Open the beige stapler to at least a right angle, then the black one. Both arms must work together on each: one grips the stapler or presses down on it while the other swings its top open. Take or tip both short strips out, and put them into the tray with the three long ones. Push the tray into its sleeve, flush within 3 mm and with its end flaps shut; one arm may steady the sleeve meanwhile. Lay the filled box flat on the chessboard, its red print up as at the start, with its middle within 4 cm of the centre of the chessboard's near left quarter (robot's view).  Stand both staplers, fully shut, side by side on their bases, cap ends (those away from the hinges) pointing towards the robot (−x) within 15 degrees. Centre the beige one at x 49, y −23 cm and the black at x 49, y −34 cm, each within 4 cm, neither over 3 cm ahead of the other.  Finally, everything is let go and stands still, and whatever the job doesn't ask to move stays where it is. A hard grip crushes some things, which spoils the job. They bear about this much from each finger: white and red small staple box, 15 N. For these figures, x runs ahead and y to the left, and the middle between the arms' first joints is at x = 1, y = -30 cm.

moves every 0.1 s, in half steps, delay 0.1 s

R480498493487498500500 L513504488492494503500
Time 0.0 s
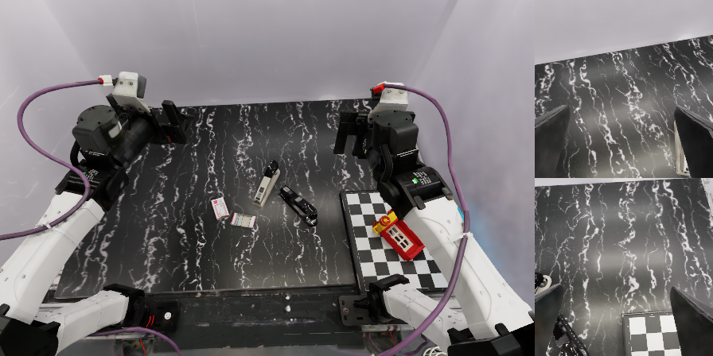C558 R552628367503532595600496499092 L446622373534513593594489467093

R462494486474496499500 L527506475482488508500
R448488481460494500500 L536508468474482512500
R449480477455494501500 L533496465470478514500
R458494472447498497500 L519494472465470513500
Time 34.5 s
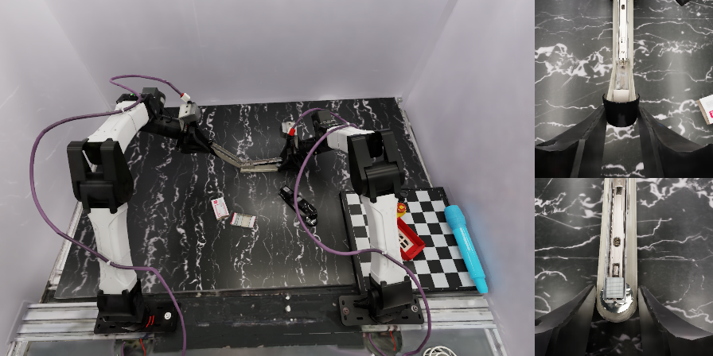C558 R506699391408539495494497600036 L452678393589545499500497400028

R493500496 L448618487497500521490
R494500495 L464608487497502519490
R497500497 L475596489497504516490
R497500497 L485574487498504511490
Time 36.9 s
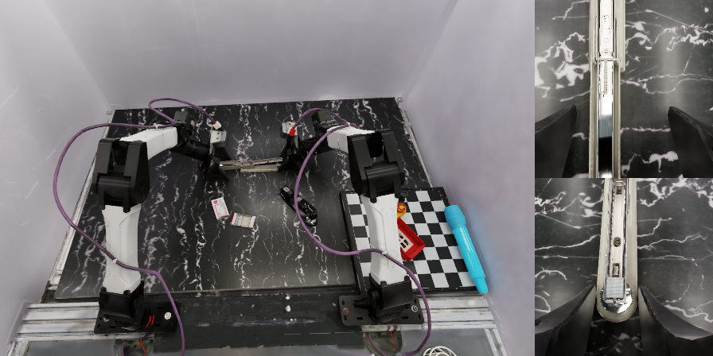C558 R506699391408539495493497600036 L469702390585553494498492400081

L561460524510496488500
L553464524510494488500
L543468521509494489500
L532478517508496491500
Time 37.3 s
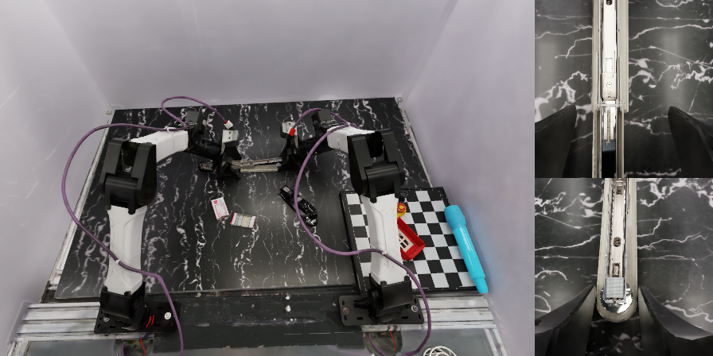C558 R506699391408539495494497600036 L477702390586551495499493400081

L524482518507496492500
L518486518508496494500
L515494516505496494500
L514496512504496495500
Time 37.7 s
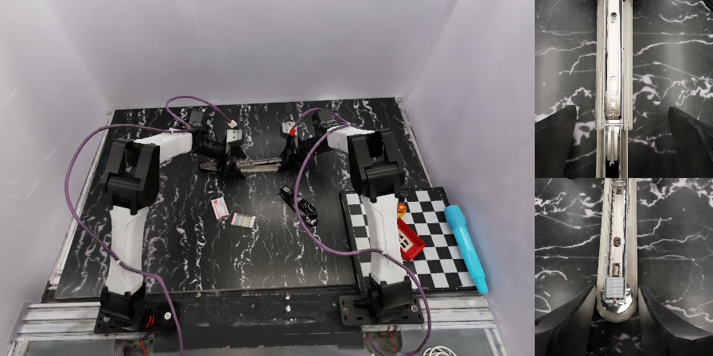C558 R506699391408539495494497600036 L479701391587550497499495400081

L509502511504498495500
L508508509
L505512510
L503512508
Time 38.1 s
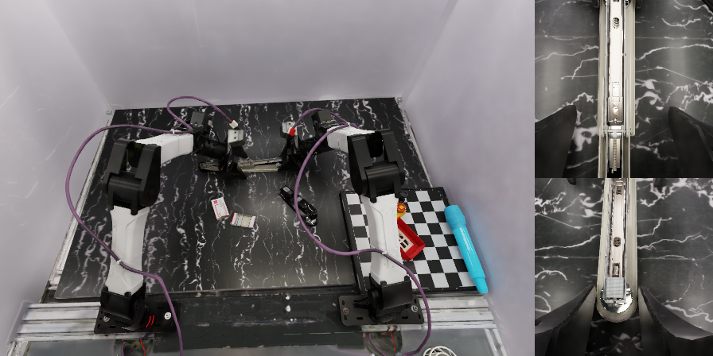C558 R506699391408539495494497600036 L480702392587549498499497400081

L503508505
L503504505
L503500505
L503500505
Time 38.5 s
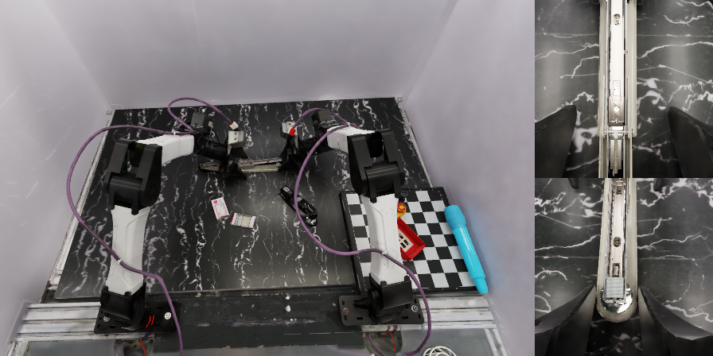C558 R506699391408539495494497600036 L480703392587549498499497400081

L503500505
L503500505
L503500503
hold
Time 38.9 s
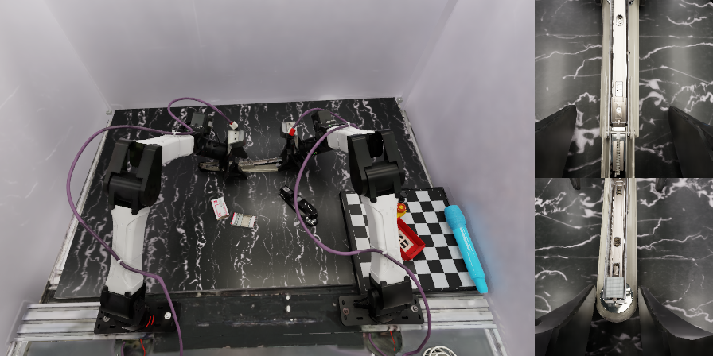C558 R506699391408539495494497600036 L480703393587548499500497400081

hold
hold
hold
L501500498498500499460
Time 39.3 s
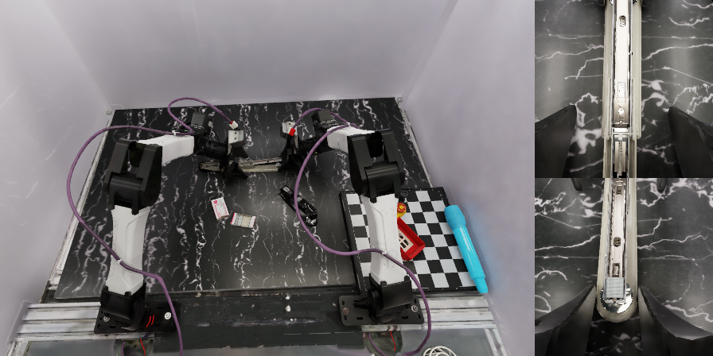C558 R506699391408539495494497600036 L481703393588548499501497400081

L501500498498500499460
L501500498498500499460
L500500497500500500460
L500500497500500500461
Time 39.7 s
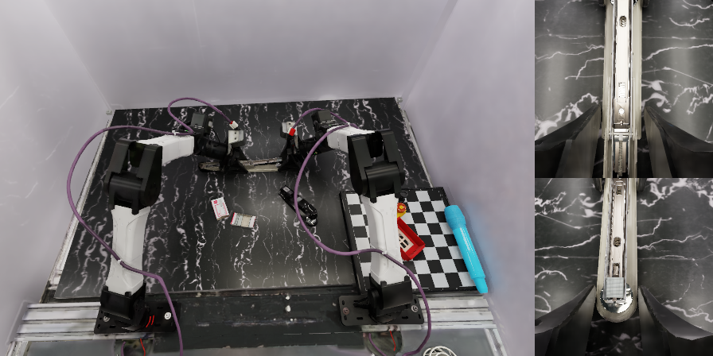C558 R506699391408539495494497600036 L481703393588548499501497400034

L500500497500500500467
L500500497500500500467
L500500497499500502467
hold
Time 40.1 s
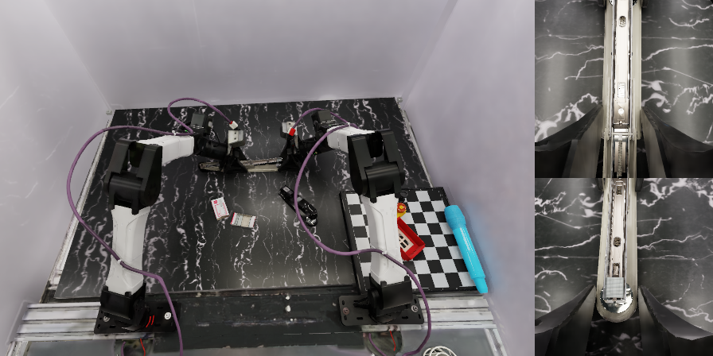C558 R506699391408539495494497600036 L481703393588548499501497400034

hold
R500500500500500500540
R500500500500500500540
R500500500500500500540
R502502501501500498509
